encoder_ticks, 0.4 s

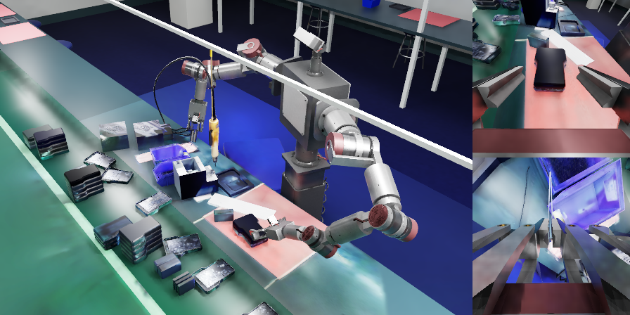R joints 148 -40 -113 -105 70 122 -14, 371 -392 131, 19 3 -98, 88 -45 16, 5. L joints 80 17 -27 -101 14 -25 -55, 287 284 97, 14 -81 -57, -98 -20 5, 83. Camera 823 1473 1320, -28 -78 -56, -94 34 0
3736,1587,761,856,2843,3439,1894,5,2958,2244,1744,896,2208,1765,1424,83

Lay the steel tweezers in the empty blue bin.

3760,1598,774,879,2829,3455,1917,0,2958,2244,1744,896,2208,1765,1424,82
